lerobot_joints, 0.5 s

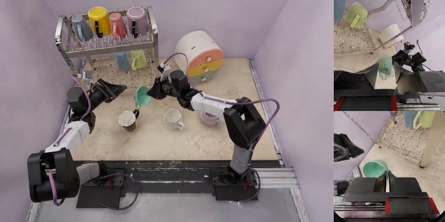R joints 38 109 72 18 -21 24, 378 91 167, 46 83 -32, 66 -56 -50, 6. L joints 8 69 32 32 42 -50, 354 214 230, 82 -57 -8, -30 -53 80, 48. Camera -114 10 858, 49 -1 -87, 0 -100 1
{"right_j1.pos": 38.0, "right_j2.pos": 109.1, "right_j3.pos": 72.0, "right_j4.pos": 17.7, "right_j5.pos": -21.4, "right_j6.pos": 24.5, "right_grip.pos": 6, "left_j1.pos": 7.7, "left_j2.pos": 69.3, "left_j3.pos": 32.2, "left_j4.pos": 32.4, "left_j5.pos": 42.2, "left_j6.pos": -49.8, "left_grip.pos": 54}

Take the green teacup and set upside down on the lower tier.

{"right_j1.pos": 36.8, "right_j2.pos": 107.2, "right_j3.pos": 66.1, "right_j4.pos": 38.7, "right_j5.pos": -22.7, "right_j6.pos": 34.3, "right_grip.pos": 0, "left_j1.pos": 8.1, "left_j2.pos": 58.9, "left_j3.pos": 30.1, "left_j4.pos": 27.4, "left_j5.pos": 47.4, "left_j6.pos": -64.4, "left_grip.pos": 54}
